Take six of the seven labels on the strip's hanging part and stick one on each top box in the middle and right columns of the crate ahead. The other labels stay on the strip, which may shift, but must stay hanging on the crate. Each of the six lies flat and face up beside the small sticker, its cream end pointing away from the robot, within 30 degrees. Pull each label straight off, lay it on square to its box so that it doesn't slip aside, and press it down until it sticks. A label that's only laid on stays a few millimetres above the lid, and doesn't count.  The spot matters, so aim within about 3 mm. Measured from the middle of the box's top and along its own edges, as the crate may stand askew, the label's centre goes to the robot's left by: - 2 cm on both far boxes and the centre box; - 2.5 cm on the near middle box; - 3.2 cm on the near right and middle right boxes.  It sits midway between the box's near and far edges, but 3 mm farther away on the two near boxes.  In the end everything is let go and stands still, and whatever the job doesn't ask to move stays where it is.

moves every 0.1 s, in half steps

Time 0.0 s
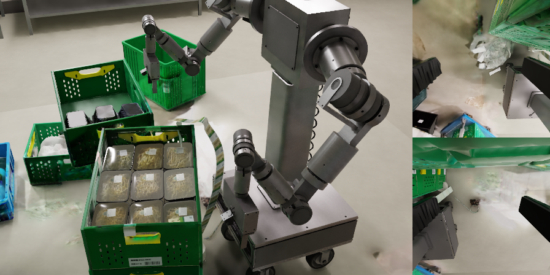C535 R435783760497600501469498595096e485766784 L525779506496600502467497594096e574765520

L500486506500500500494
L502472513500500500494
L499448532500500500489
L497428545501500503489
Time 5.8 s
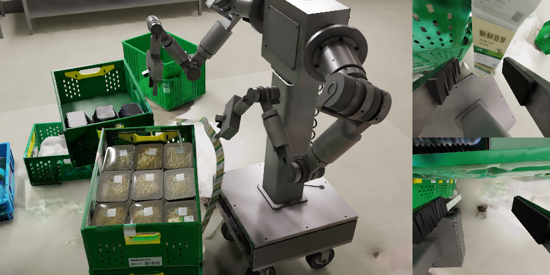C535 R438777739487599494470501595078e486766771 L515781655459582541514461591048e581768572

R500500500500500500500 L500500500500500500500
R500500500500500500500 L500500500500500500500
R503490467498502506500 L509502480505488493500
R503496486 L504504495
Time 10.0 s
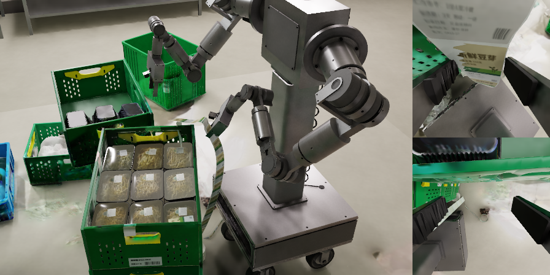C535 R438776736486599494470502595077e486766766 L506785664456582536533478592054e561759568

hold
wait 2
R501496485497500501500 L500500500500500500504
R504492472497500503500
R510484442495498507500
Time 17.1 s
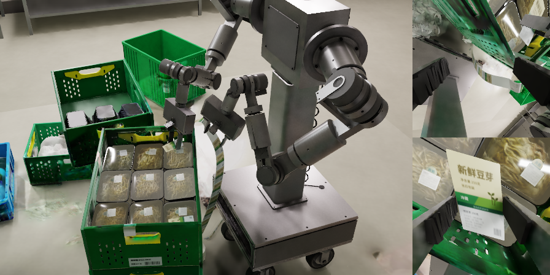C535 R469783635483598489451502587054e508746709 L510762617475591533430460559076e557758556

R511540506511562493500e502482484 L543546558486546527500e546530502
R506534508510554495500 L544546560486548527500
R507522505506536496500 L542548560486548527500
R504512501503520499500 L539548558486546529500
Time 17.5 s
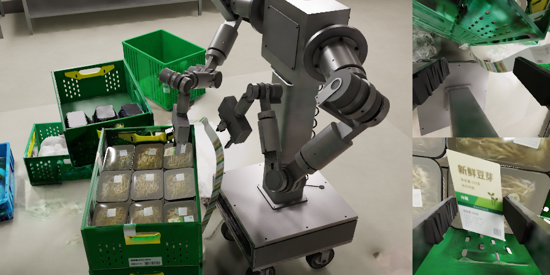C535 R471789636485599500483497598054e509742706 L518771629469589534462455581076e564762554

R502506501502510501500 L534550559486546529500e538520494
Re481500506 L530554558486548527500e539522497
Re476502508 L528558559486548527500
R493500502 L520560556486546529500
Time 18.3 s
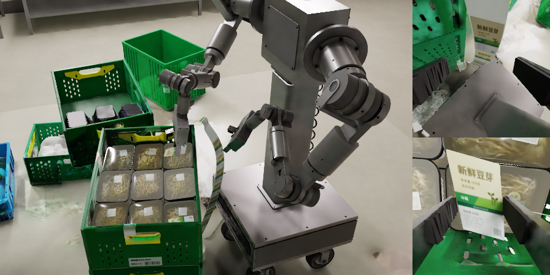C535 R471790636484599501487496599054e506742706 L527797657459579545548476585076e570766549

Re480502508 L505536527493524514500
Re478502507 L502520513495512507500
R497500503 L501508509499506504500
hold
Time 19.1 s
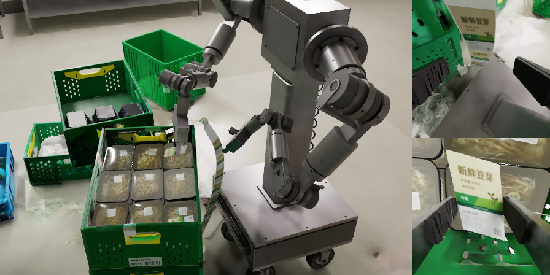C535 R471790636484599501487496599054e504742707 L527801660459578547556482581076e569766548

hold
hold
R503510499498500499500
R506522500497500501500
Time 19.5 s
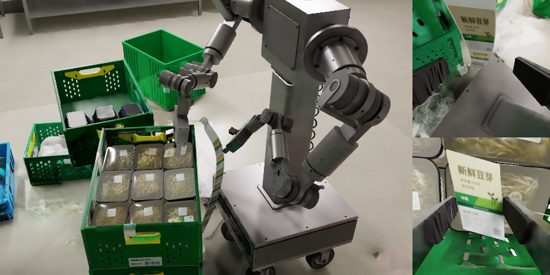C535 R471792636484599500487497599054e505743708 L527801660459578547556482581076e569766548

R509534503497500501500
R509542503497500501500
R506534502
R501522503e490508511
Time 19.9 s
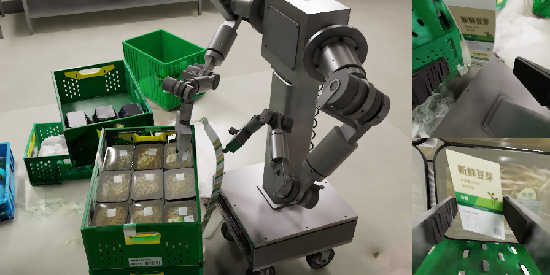C535 R473799636483599499487499599054e507747711 L527801660459578547556482581076e569766548

R501510503e484504509
hold
R498500499500500500515
R498502499500500500515
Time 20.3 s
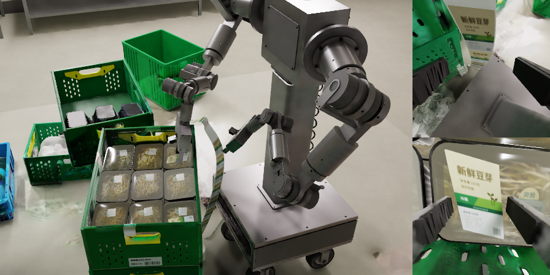C535 R472800636483599499487499599066e505747711 L527801660459578547556482581076e569766548

R500500500
hold
R494492498
R486484497e475490500
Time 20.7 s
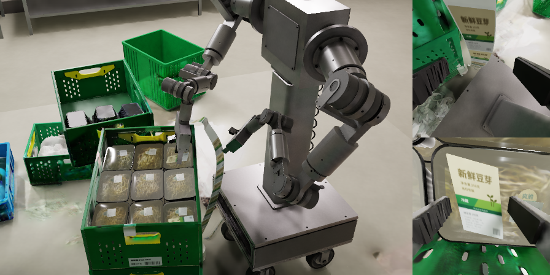C535 R472798636484599499487499599068e504747711 L527801660459578547556482581076e569766548

R484480497e470488500
R480478497
R490488499
hold
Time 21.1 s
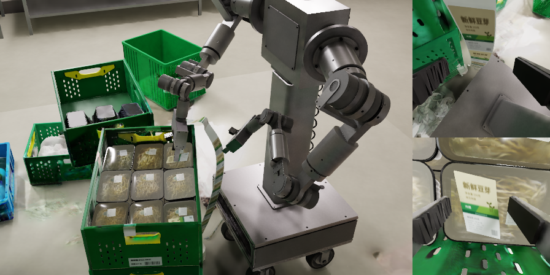C535 R469795636483599499487499599068e500744711 L527801660459578547556482581076e569766548

hold
hold
R500500500500500500494 L492500504501500503500
R500500500500500500494 L484502509502498505500
R500500500500500500489 L470508519507494511500
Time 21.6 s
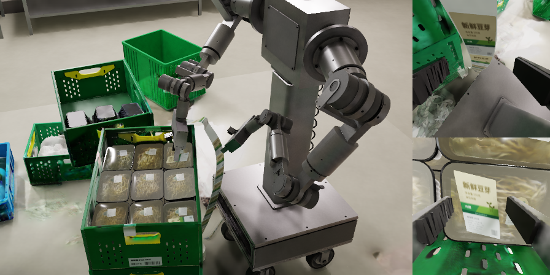C535 R469795636483599499487499599063e500744711 L525801661457577547556482581076e569766548

R500500500500500500489 L456510527510494514500
R500508500500500500489 L460510524507494509500
R500516500500500500489 L464508523506496506500e510504519
R502520501500500500489 L474506518503498503494e505502517
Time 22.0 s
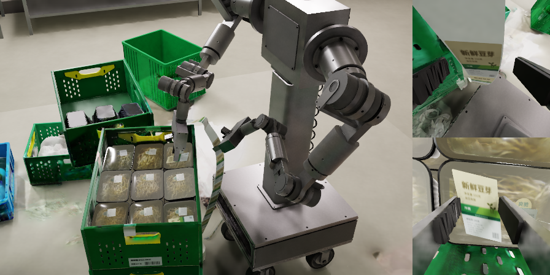C535 R469797636483599499487499599042e500745711 L516803667449570550554482582074e571767551

R502520501500500500489 L483506511500498500494
R499520502500500500490 L491502507500500500489
R499518502500500500494e491504507 L497500501500500500489
R502510501e490500505 L500498500500500500489
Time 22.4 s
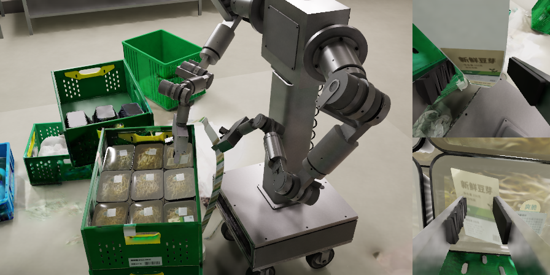C535 R469801636483599499487499599031e500746712 L514804668448570550554482582062e570766553

L500498500500500500489
L500500500500500500489
L500500500500500500490
L500500500500500500491
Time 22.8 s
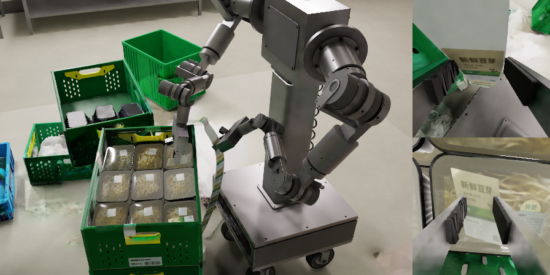C535 R469801636483599499487499599031e499746712 L514804668448570550554482582053e571766553

L500500500500500500494
R498486499 L512498491500500500494
R497472501 L523496483500500500504
R494440500 L530494475503496497500
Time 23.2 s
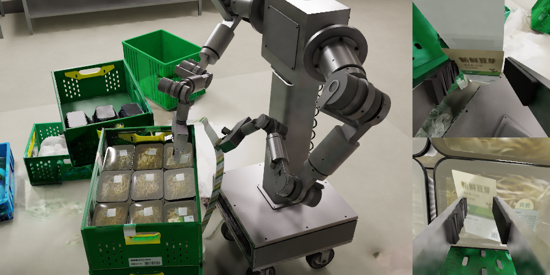C535 R469796636483599499487498599031e498744711 L517803666448570550554481582053e573767551

R492412497 L537490468504494495500
R491392495497496501500 L524478457507482486500
R489382496497490503500 L507466450515472476500
R492406493492468506540 L506454443519466471500
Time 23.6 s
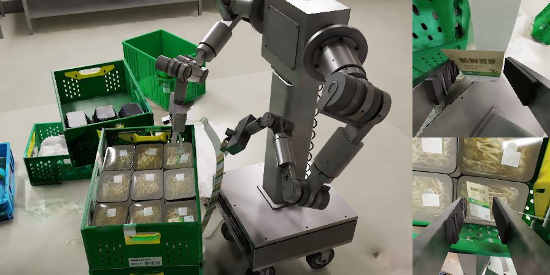C535 R467774636482598496478500598043e493738708 L522797655450573547536468588053e579770547

R495428490487450508540 L504450434518460466500e550518509
R496452492486440510520 L497448435520458467500e550516522
R499466491483432511506 L495446437520458467500
R500470494483430511500e482528538 L485446440520460467500
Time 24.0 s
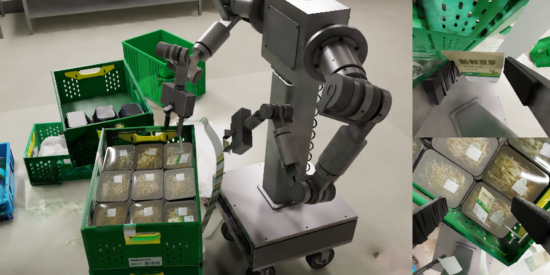C535 R467763633482595475433507574076e486740715 L521785640456579543496451587053e586772551

R499470496483430511500e483524536 L476446443523460466500
R502470494482432509500 L470444442521458465500e498496559
R500470494483432511500 L465444443520458467500e490490571
R500470494483430511500 L466444447522460468500
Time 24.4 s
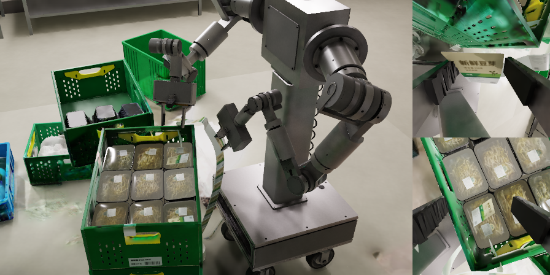C535 R468757632493590457406508533076e481743722 L515775628463583542461445573053e584771561

R499470496483430511500 L462444446520460467500
R498472495486440510500e485496514 L459444449520458467500
R499476496487448508500e493494502 L458446451520458467500
R503482497490464503500 L448456460521456465500
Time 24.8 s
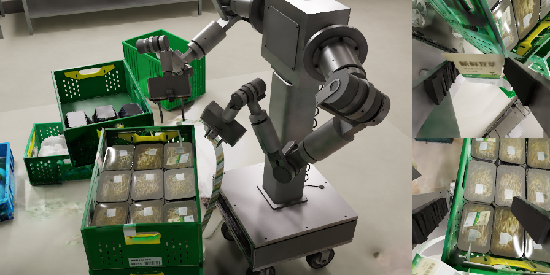C535 R469750630512584447402501480076e476742725 L506763615473585545423453542053e570764571

R498490499495480502500 L439464470523456466500
R499496497497490501500 L431476484523456466500e437464503
L425490497522456463500e441466492
Re514504490 L421502506519458464500
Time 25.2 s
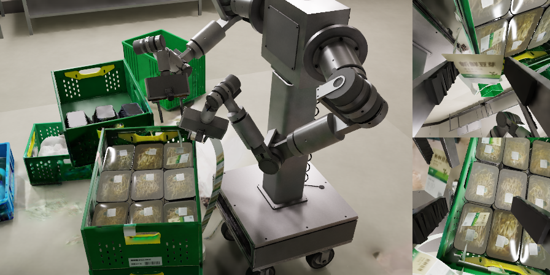C535 R469749630515583447404500474076e475741726 L490759613480583551404474505053e558756573

Re517504489 L417510517518458466500
L428510517517464470500e462474488
L437508516516470474500e464478477
L455508507509478482500
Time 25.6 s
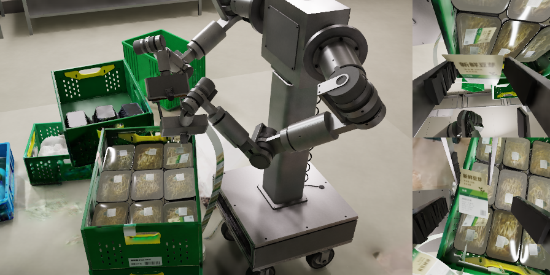C535 R469749630515583447404500473076e476742725 L476761616484581557402495479053e550750573

L475504504505488491500
L489502502503494497500e493500483
Re511504493 Le496502482
Re511502493
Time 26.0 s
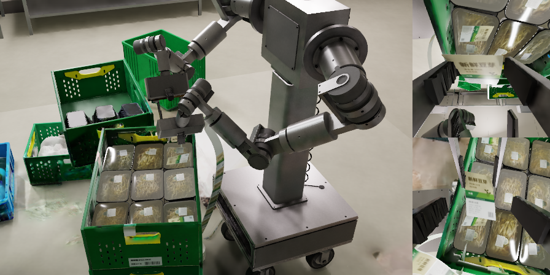C535 R469749630515583447404500474076e477742724 L473762617484580558404499474053e548749571

hold
hold
hold
hold
hold
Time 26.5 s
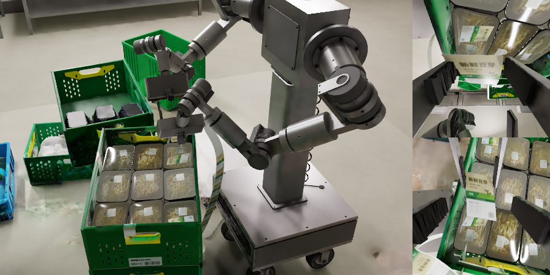C535 R469749630515583447403500474076e478742724 L473762617484580558404500474053e548749571

hold
hold
R502512494
R502524488
R505544479499500497500
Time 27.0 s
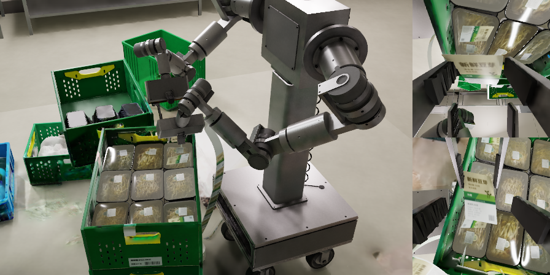C535 R469753628515583446403500474076e479743724 L473762617484580558404500474053e548749570

R510558472
R509544482501500498494
R506528489501500498494
R502514494501500498489e515504493
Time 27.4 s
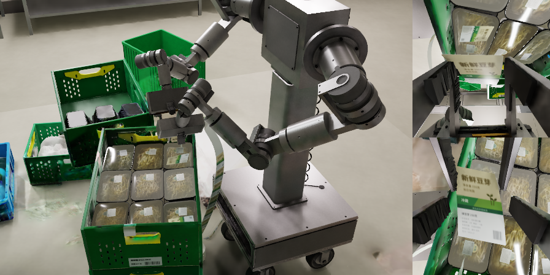C535 R470761624516583446403502474068e482746724 L473762617484580558404500474053e548749570

R501502498500500500489e512502491
R503498499500500500489
R500500500500500500489
R500500500500500500489
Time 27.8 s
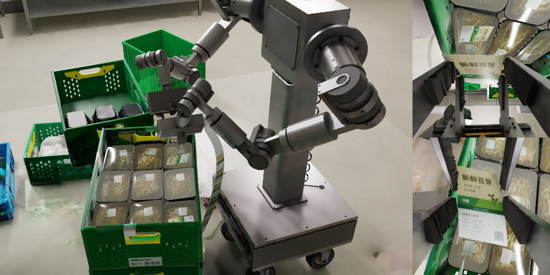C535 R471761624516583446404502474054e484747724 L472762617484580558404500473053e548749570

R500500500500500500490
R500500500500500500491
R500500500500500500494
R500500500500500500494
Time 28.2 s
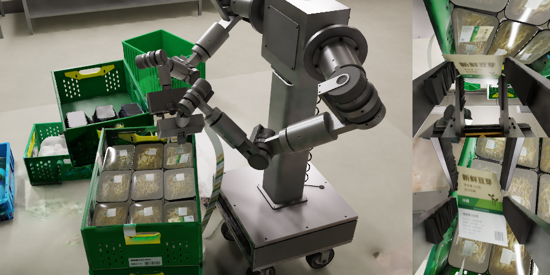C535 R471761624516583446404502474053e484747724 L472762617484580558404500473053e548749570

R500500500500500500504
hold
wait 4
L500500500500500500523
L500500500500500500523
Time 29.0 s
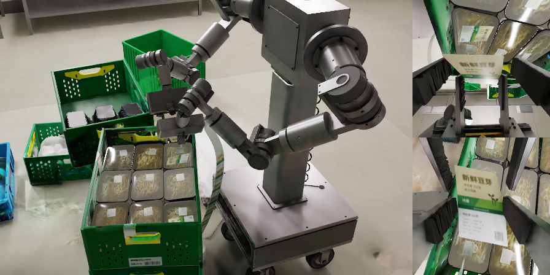C535 R471761624516583446404502474053e484747724 L472762617484580558404500473070e548749570

L505492487500500500506
L507486473e491502461
R493502502500508500500 L517476457499504502500e490504445
R486506504502514501500 L530470439496508505500
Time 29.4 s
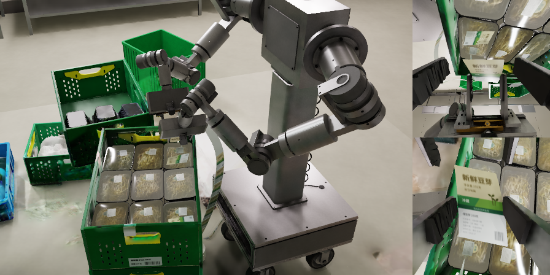C535 R470761624515583446403502476053e484747724 L475759611485580558403499475076e547750564

R470512506503530499500 L551474457492520516500
R456516510503544499500 L571482479487534525500
R447520513503552499500 L581492493485542531500
R440524513503560499500 L584498498484544533500
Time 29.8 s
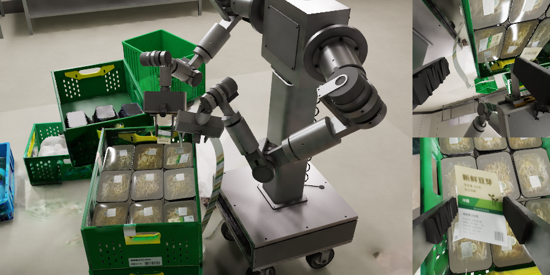C535 R460765626497584445400502509054e487750726 L490754605484582555402480500076e551754559

R440524515504562499500e531512492 L578514515482546532500
R442522515504562499500e529506485 L570526531484548534500
R443522512503560499500 L559540542484546533500
R440524513503560499500 L551550552482544532500
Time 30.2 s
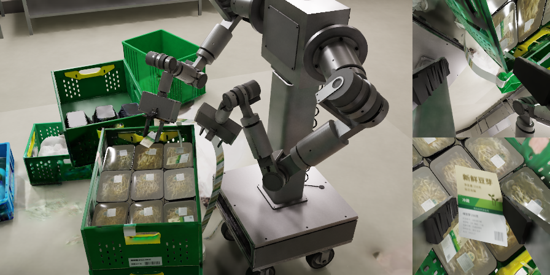C535 R446770629472585456417502555054e492752724 L505759611480584550417458538076e561761555

R442524513503562497500 L548554557483544530500
R442522513503562497500 L544556560485544531500e554528502
R440520513504562499500 L544556560485542531500e556526505
R440520513504560499500 L548556562484542528500
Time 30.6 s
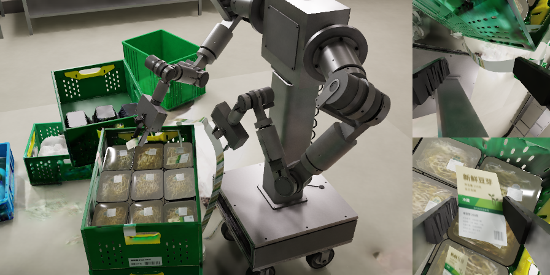C535 R430776634455587480459500591053e494745715 L516772627475585547452447570076e573768554

R449516512503552499500 L543560558483544530500
R456514510503546499500 L539562556482544532500
R471510504502532501500 L534568553483544530500e543516492
R483504500502518501500 L529572551483544530500e543516494
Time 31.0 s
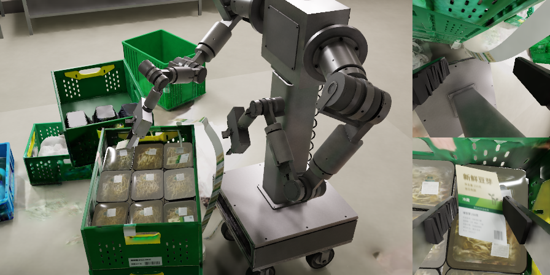C535 R422780636451587496488498599054e492737709 L524786640470584545494451587076e580770550

R491502501500508500500 L524576547485542531500
L519580543485544531500
L516582540483544530500
L512584538483542530500e512504489
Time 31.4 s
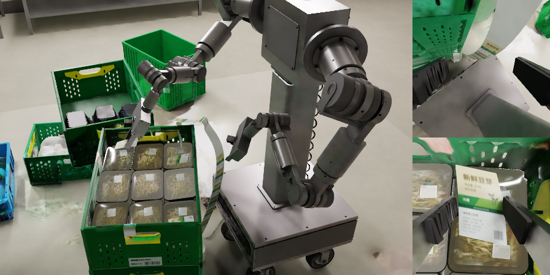C535 R421779636451587496490499600054e491736708 L527801649466582547530462588076e583771545

L510584538482542532500e512504496
L513584541483544530500
L511574536484540526500
L508566531487534525500
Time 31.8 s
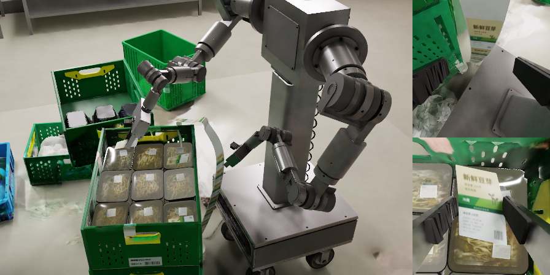C535 R421780636451587496490499600054e491736708 L530821659462579549566486573076e582771545

L506546519491522518500
L503526510494512511500
L501512504496506505500
hold
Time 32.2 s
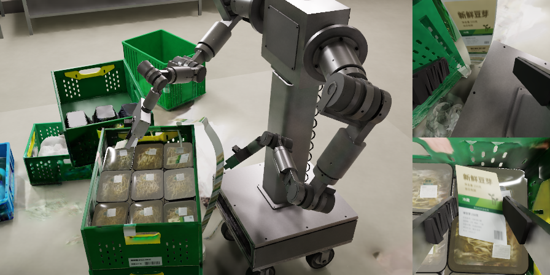C535 R421780636451587496490499600054e491736708 L530826661461578549573494568076e581771545

hold
hold
R491512501
R482524502
R464548504500498500500
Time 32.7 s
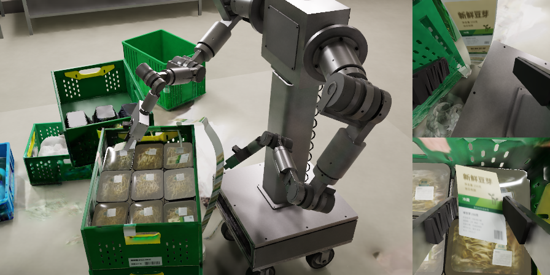C535 R419782636451587496490499599054e490736709 L530826661461578549573494568076e581771545

R450566503
R459564507501500503500
R470556506
R486540504
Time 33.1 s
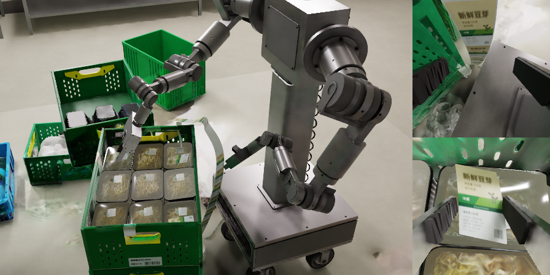C535 R410797637450587496489498599053e487735710 L530826661461578549573494568076e581771545

R499524502
R502512501
hold
R500500500500500500515
